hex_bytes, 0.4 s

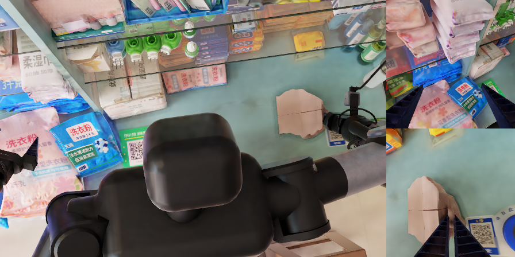R 441 1549 308, -25 83 50, 96 29 -1, 9. L -457 1232 190, 21 56 80, 97 -2 -24, 103. Camera 1628, 0 99 17, 100 0 0

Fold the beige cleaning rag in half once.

8017F38058068017F6C3D800800800800800800000
